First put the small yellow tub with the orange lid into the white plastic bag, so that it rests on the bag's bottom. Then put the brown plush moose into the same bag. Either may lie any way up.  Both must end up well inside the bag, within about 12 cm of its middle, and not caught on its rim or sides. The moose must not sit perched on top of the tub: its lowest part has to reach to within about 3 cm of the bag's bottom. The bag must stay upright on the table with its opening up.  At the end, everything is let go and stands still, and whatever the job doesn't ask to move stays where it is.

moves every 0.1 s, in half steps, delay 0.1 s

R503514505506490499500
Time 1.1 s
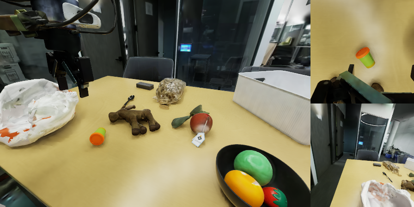C528 R442539331491599493411495546088e393444232

R506526510513478499500
R511542517519466497500
R512552519526458496500
R510556520526454493500
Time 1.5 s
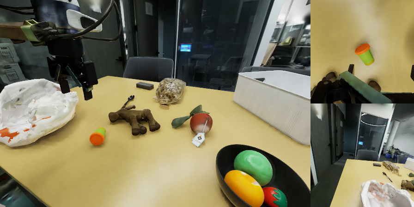C528 R443542332492600496408494539088e394444232

R510554520528452492500
R507538512519464493500
R506532510518466491500
R509526511518468491500
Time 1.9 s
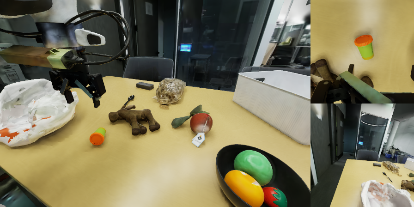C528 R444551335494600508402493517088e396444231

R507526512518468491500
R507520507514474491500
R506518506512478493500
R507514507512480493500
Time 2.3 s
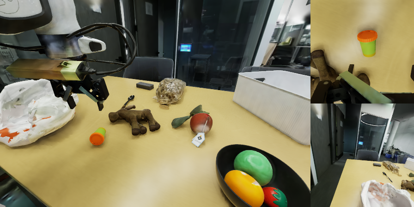C528 R445555337496599514400495503088e398444230

R505514508512480493500
R505516508512480493500
R505516508510482494500
R506512506508486495500
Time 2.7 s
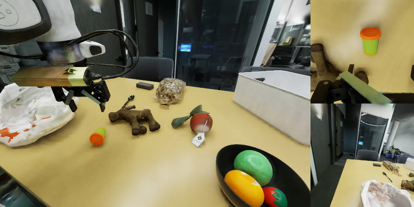C528 R446557338497598518400497496088e399444230

R506508506504490495500
R505504504504492495500
R505502504502494496500
R505500504503494498500
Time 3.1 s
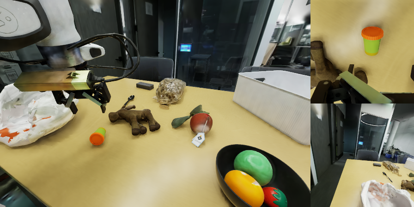C528 R446559338497598520400499492088e400444229

R505500504
R502500503
hold
hold
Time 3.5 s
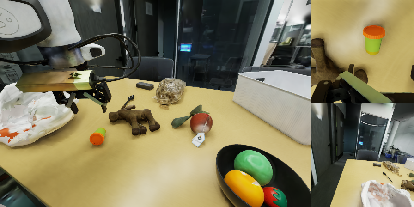C528 R446559339498598521401500490088e400444229

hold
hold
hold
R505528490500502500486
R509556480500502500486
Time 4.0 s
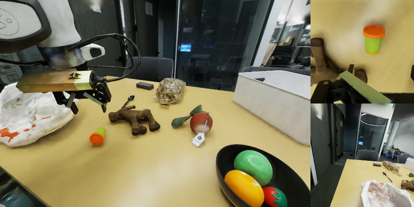C528 R446559339498598521401500489086e401444230

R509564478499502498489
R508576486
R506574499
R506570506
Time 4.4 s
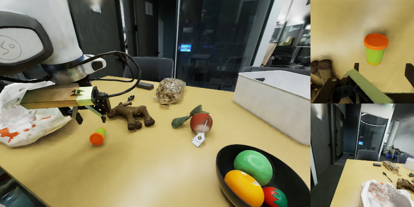C528 R447568336498598522401501490074e403443234

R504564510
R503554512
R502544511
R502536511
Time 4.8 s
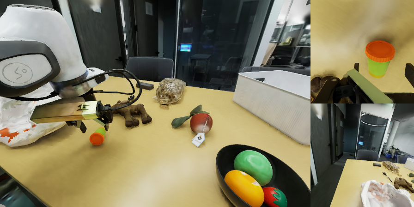C528 R447577337500598521401502489074e408440243

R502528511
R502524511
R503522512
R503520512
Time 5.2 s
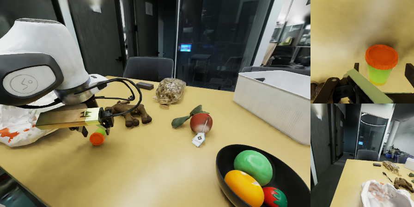C528 R447581337500598521401502489074e411440249

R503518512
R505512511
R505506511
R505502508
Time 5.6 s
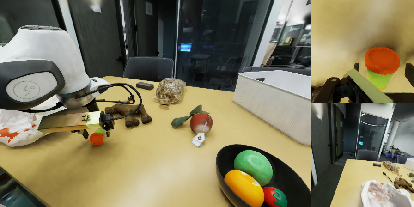C528 R447584338499598521401502489074e412439253

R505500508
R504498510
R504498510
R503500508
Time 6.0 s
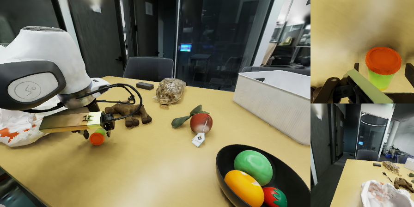C528 R447584338499598521401501489074e412439254

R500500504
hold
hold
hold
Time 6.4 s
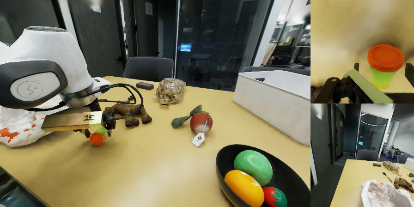C528 R448584339499598521400501490074e413439255

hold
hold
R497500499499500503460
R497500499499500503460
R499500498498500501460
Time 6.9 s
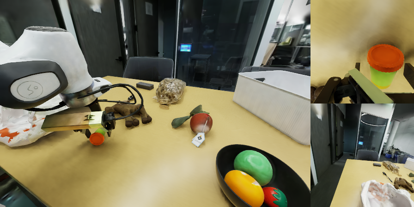C528 R447584339499598521400501490066e413439255

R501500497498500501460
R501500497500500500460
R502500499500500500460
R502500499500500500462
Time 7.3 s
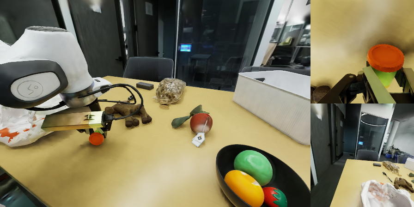C528 R447584339498598521400500490039e413439255

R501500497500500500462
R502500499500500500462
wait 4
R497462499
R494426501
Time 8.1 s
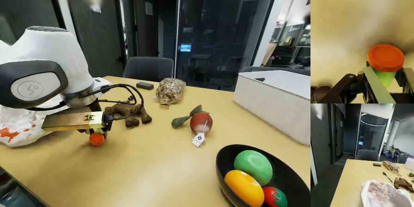C528 R447584339498598521400500490039e412439254

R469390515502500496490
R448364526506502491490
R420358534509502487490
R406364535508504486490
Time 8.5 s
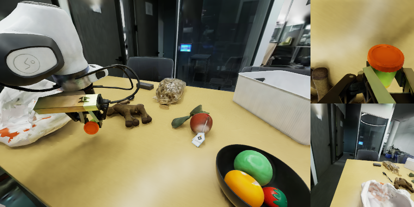C528 R442572343497598520401499487039e407440243

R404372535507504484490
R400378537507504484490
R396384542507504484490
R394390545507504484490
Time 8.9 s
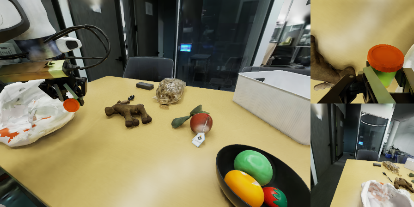C528 R427553349502597523401505486039e399445229

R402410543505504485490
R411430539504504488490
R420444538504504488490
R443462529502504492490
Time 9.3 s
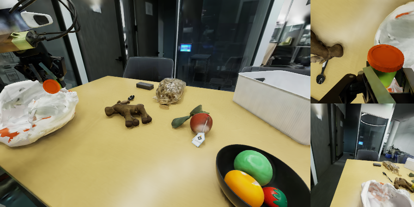C528 R412540356508596526402512485039e397447224

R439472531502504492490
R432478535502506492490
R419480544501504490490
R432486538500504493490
